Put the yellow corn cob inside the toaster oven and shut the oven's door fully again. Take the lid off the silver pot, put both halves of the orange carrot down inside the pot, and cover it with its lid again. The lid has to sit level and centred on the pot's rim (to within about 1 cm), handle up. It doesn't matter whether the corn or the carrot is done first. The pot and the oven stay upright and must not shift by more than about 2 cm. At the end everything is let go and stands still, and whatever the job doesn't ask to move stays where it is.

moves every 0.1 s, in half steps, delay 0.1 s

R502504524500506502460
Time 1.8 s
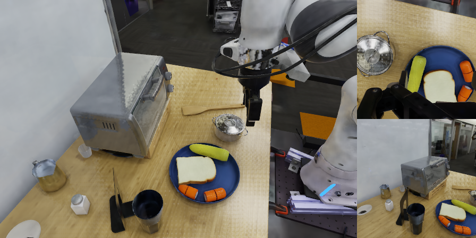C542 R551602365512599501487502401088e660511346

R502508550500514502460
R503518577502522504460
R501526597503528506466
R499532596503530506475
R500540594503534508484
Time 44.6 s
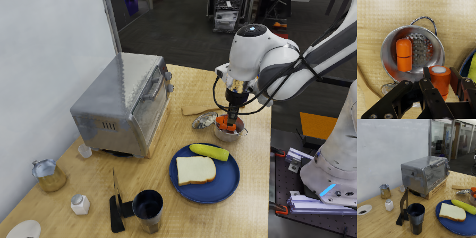C542 R550635396504599512474513404032e639506349

R511510529510500497490
R508512525508500499490
R506514527508502499490
R506514527508502499490
R506514527508502499490
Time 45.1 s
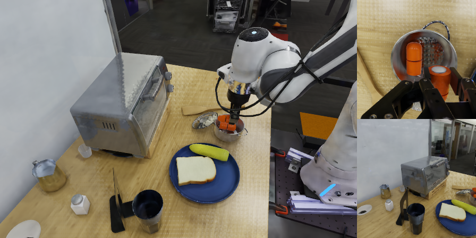C542 R553637399505599516476517404032e638505348

R506514525508500499490
R506514523508500499490
R504510518506502499490
R501506514506502499490
R499502512
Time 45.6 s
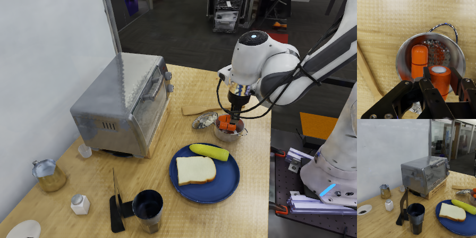C542 R554639401506598518477519405032e637505349

R497500512
R497500512
R497500512
R497500510
R497500508
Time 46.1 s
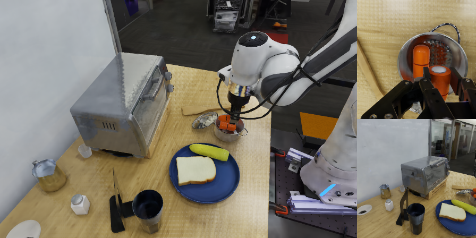C542 R554639402506598519476520405032e636505349

R497500506
R498498504
hold
hold
hold
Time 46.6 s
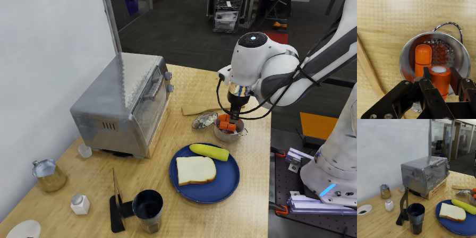C542 R554639403506598520476521405032e636505349

hold
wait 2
R504518500500498500490
R506536501500496500490
R506550499500494500490
R506556497
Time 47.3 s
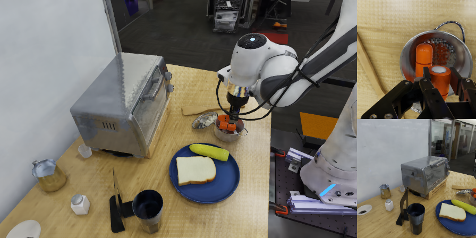C542 R554641404506598521477522405032e634505350

R507552495
R504540496498498502490
R502532496
R502526496
R504524496
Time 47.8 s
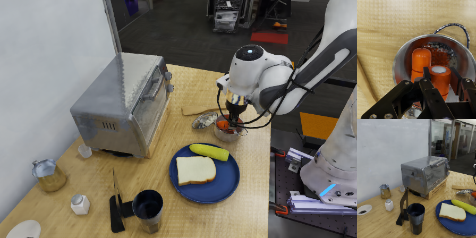C542 R554649404506598520479521405032e626505354

R504524496
R504524496
R504520496
R504514496
R504508496
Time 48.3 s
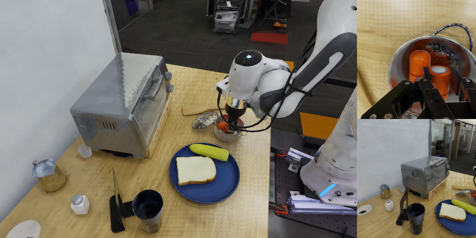C542 R554653404506598520479521404032e623505356

R502502496
hold
R502500496
R504500498
R504500498
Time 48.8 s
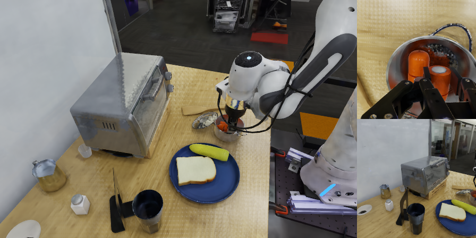C542 R554653403506598520479521404032e622505357

R504498498
hold
hold
R500496500
R500496500
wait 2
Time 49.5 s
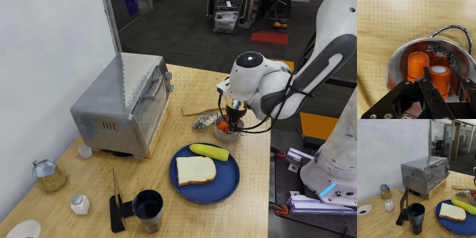C542 R554653403505598520479521404032e622505357

hold
hold
hold
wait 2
R500500500500498500514
R500500500500498500507
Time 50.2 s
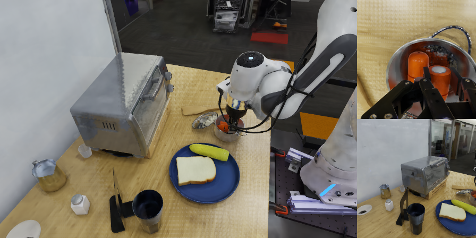C542 R555653403505598520479521404032e623505356

R500500500500498500507
hold
hold
hold
hold
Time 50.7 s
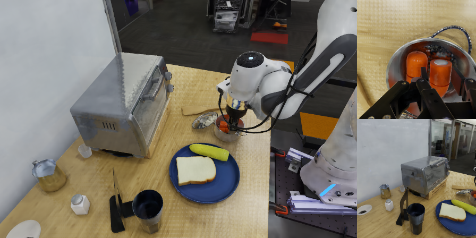C542 R555653403505598520479521404039e623505356

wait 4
R500476500
R500452500
R500436500498502498500
R500428498496506496500
R488418505491514489500
R473412512485522485500
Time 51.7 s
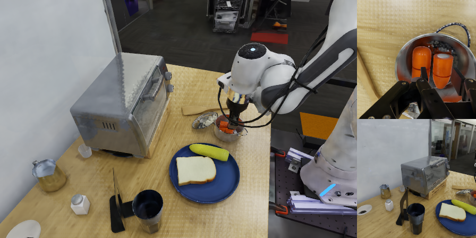C542 R554645404505598521479522405039e629505353

R450408522480530478500
R433410530476534474500
R421428535472536471500
R412452538470536471500
R423480529474530476500
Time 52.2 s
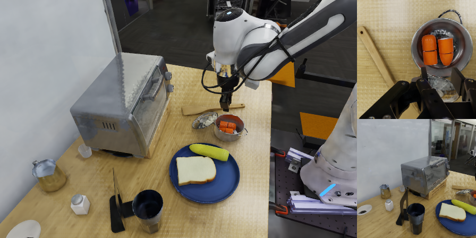C542 R547627409518598511464517408039e628505353

R419508533476532474500
R415524535476534472500
R425526530480530474500
R429542528480530476500
R440552523482528478500
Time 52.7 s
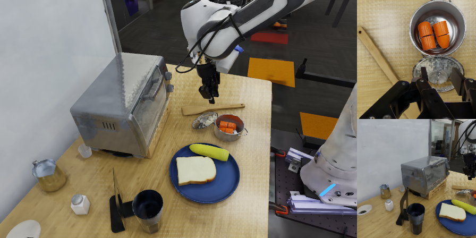C542 R535625416530595496452512413039e609508365

R448554517482528480500
R455550514484526480500
R465536509487520485500
R472530504489516487500
R480526498491516489500
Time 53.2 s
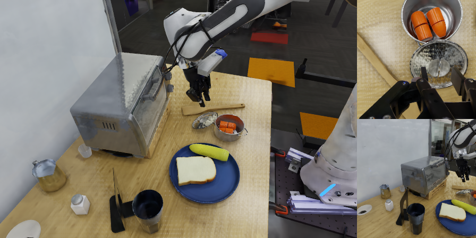C542 R529633420537592486443511418039e595515374

R484524495491516489500
R489524493491514491500
R489526493491514491500
R491526493491514491500
R491526493491514491500
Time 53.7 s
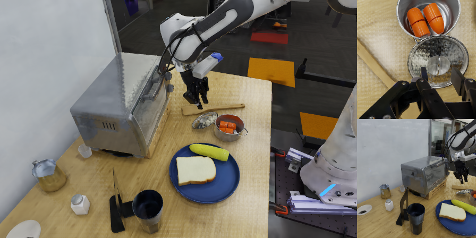C542 R527637420539590483440511420039e591518376

R491522493493512491500
R491516493493510493500
R491510491495510493500
R493506491495508493500
R495504492495508493500
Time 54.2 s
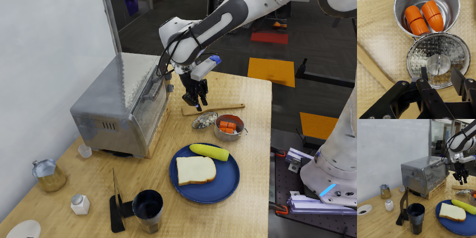C542 R527639421540590481439511422039e589520378

R495504492495508493500
R493506493494506495500
R494506495496504498500
R496504498
hold
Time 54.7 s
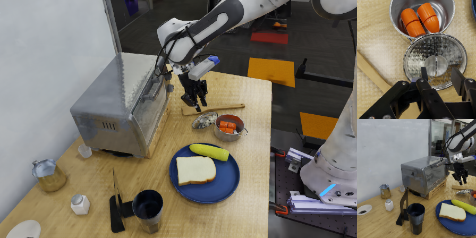C542 R526640420541588477437510423039e587521379

hold
R500496498
hold
hold
hold
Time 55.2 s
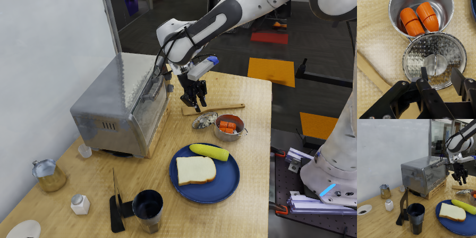C542 R526640420542588477436510423039e586521379

hold
hold
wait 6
R504500498
R504502498
R504502498
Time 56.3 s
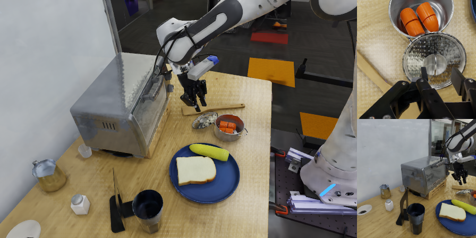C542 R526640420541588477436510423039e587521379

hold
hold
hold
hold
hold
R502520498498498498485
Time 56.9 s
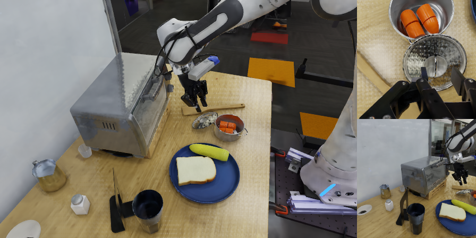C542 R527640419542588477436510423039e587521379

R506538497496496498485
R508548497494494495488
R504548498496494498500
R500548502496494500500
R498544502
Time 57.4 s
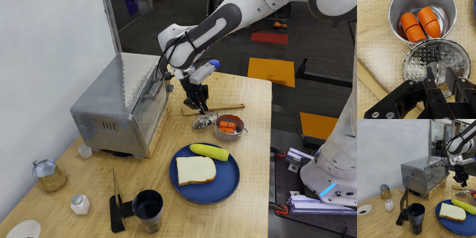C542 R529644418544586475437510423024e586522379

R496538504
R496536504
R496534504
R496534504
R496534502
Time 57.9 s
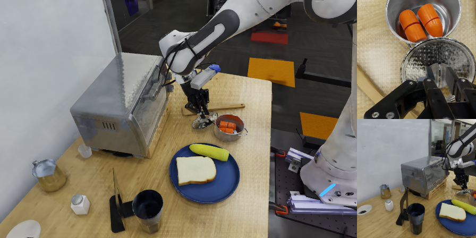C542 R530648417545586475437510423024e585523380

R496530504
R494524503
R492520505
R490516505
R490516505
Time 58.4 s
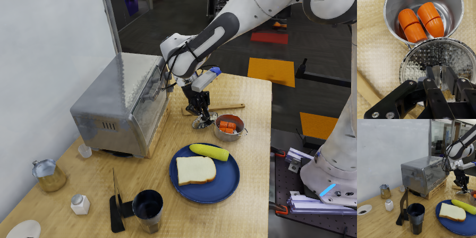C542 R531650417545586475438510423024e584523380

R492514505
R494510503
R496508502
R496508502
R498506502
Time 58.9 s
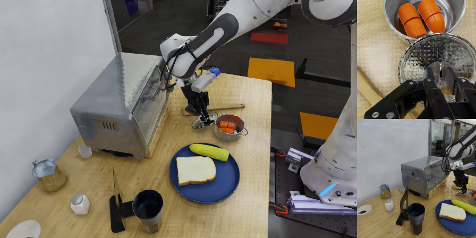C542 R530652417544587476439509421024e584524381

R498504500
hold
hold
hold
hold
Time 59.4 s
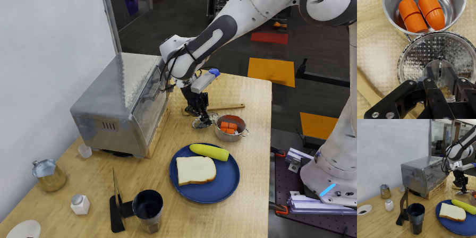C542 R530653417544586476439509421024e583524381

R498496500
R498496500
R498496500
R498496500502502500476
R498496500500502500476
R500496500500502500479
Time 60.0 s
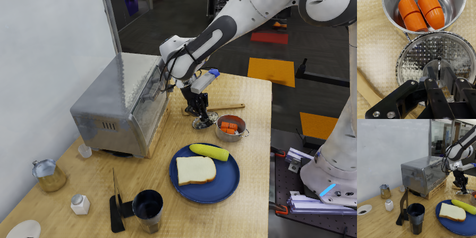C542 R530653417544586476439509421016e583525381

R500496500500502500488
hold
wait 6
R500480500
R496460502
R506440497503500506497
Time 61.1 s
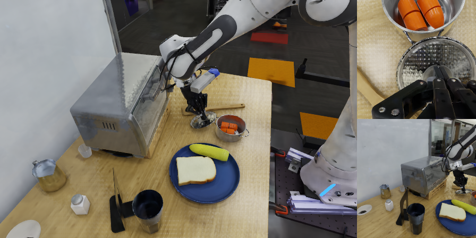C542 R529652418544587475438509422003e584524381

R517426489507500513497
R546408474514500523497
R574396460521502534497
R595414450525502540497
R609432443524502542497
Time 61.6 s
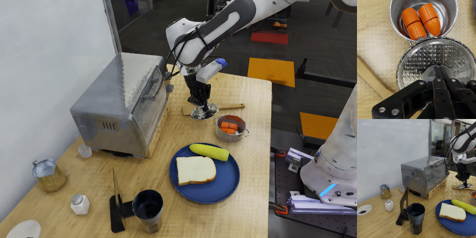C542 R531639417534592480437507423003e595516374

R603458447521500536497
R597492450519500532497
R584516457518500528497
R571528466516500525497
R561530473514498521497
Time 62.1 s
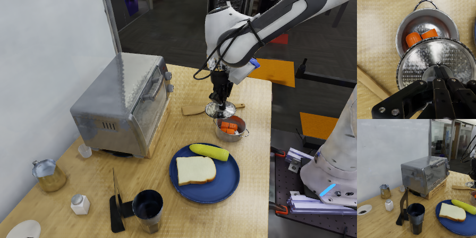C542 R546632409515598491434503425003e621505359

R544520482511498517497
R533518489509498513497
R525516494509498513497
R520518498507498511497
R518520498507498511497
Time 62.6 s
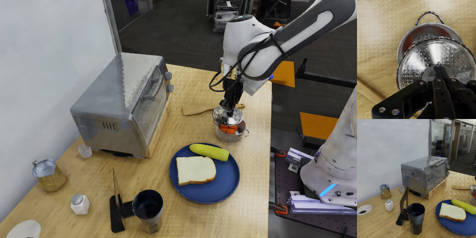C542 R552636405507600495434501425003e630505354

R516520497505498508497
R516518497505496508497
R514516497505496508497
R512512499505496507497
R510506501505496507497
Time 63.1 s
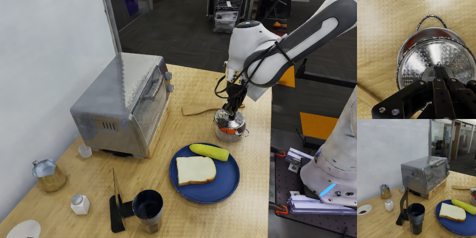C542 R554640405504600497433501425003e631505353

R508502503504496504497
R506500503504496504497
R506500503504496504497
R506502503504496504497
R506502503
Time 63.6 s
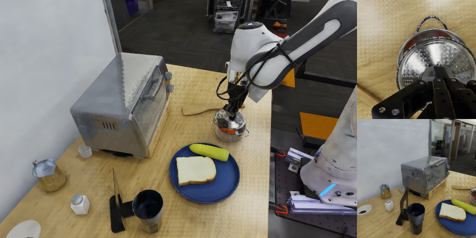C542 R554640404503600498433500426003e632505353

R504502502
hold
hold
hold
hold
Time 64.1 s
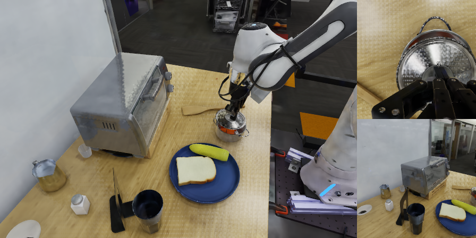C542 R555640405501600499434500425003e634505352

hold
hold
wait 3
R504508498496500496497
R507516495495500493497
R509522493493500491497
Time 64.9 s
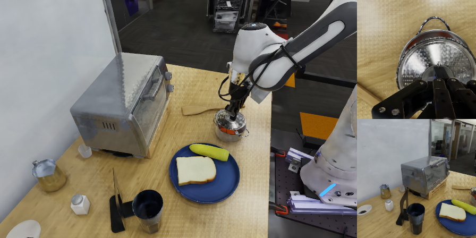C542 R555640405501600499435500424003e634505352

R511524491493502491497
R509520493493502491497
R505518494495502493497
R500518496496502496497
R498520498
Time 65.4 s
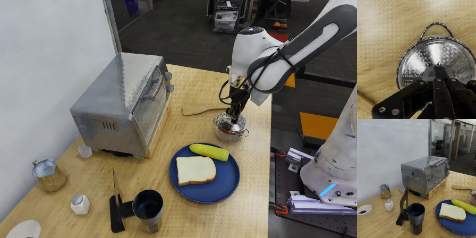C542 R557644404504600497435501424003e631505354

R496518498
R496514500
R496510500
R494508499
R494506499
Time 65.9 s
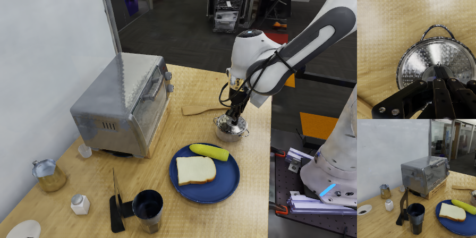C542 R557645403505600497435501424003e629505355

R494506499
R494504499
R494502499
R494500499
R496500498
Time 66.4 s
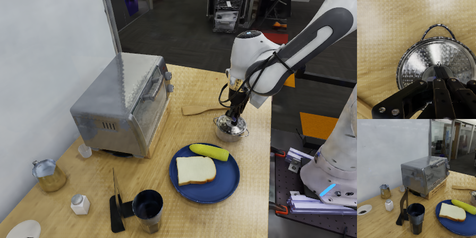C542 R557646404506600497435501424003e629505355

hold
hold
hold
hold
hold
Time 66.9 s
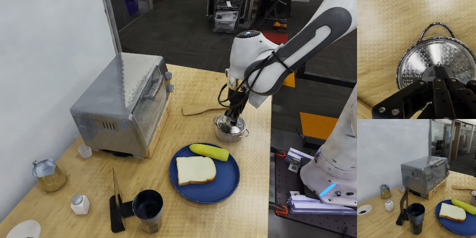C542 R557646403505600496434501425003e628505356

hold
R502500500500500500523
R502500500500500500523
R502500500500500500521
R502500498500500498512
R504502498
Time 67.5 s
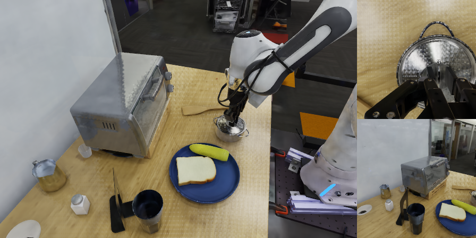C542 R556646404505600496434500425024e628505356

R504502498
R504502498
R504502498
R504502498
R504502498
R504502498
R504502498
R504478498
R504454498
R500436496502496500500
R492420497506494503500
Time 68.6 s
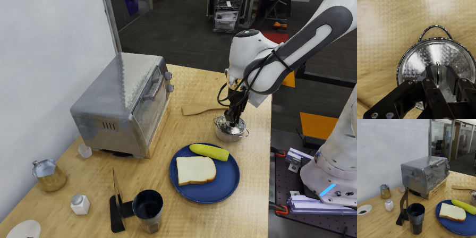C542 R557645403507600495434501425026e629505355

R476406476516486505500
R464398455524478506500
R455412436530474507533
R454430426530472507533
R462450432528476506530
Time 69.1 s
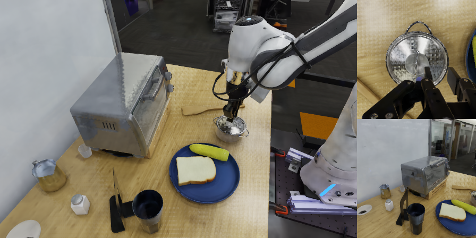C542 R550631395506600505442507418033e639506347

R470480433528476504521
R472502435528476504513
R469512439526476506500
R469530445525476508500
R470538455521478508500
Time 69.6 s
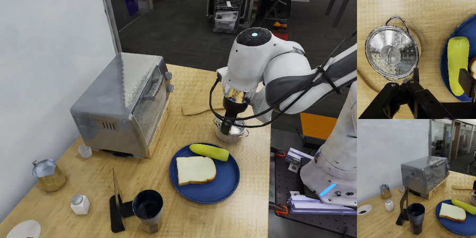C542 R544630381503598521455520413059e642507342

R473544463519480508500
R475542470515484507500
R478532480509488507500
R479526490507490507500
R482522500505492507500
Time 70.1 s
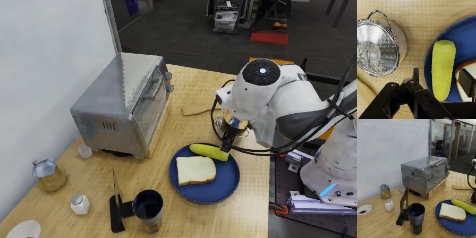C542 R542637372499595531464529411059e638506341

R484520505505492507500
R486520505506494505500
R486518505506494505500
R486516505505494507500
R484516503503494506500
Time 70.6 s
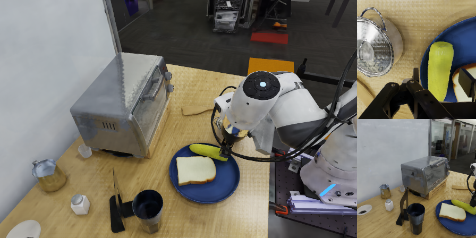C542 R541642372498594535467532411059e633506341

R486512505503494506500
R488506505501496506500
R487502507501496506500
R489498507499496506500
R489496507499496506500
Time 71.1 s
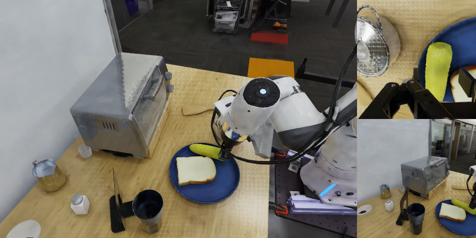C542 R540644371497593536468533411059e631506341

R489496507
R491496507
R495496508
R498498504
hold
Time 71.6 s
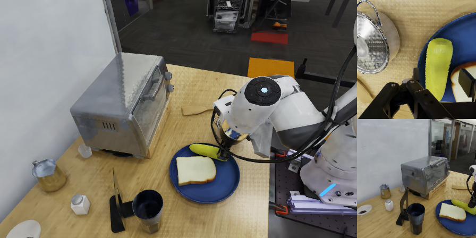C542 R539644372495593535468532411059e630506341

hold
hold
hold
hold
hold
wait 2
